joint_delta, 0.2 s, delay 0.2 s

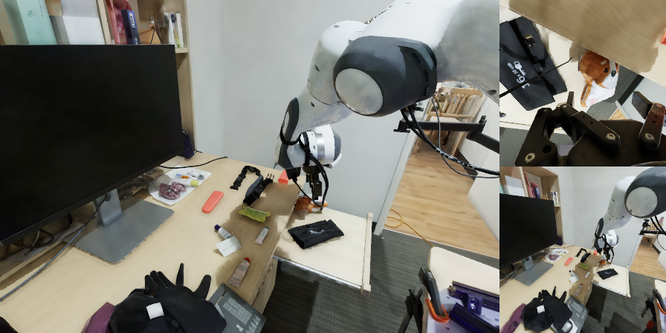R joints 2 59 -38 -103 41 156 87, 510 -426 37, -2 -29 -96, 62 -75 22, 88. Camera 267 386 550, 48 -74 -46, -82 -57 5

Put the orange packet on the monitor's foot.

R437603533608504499505500
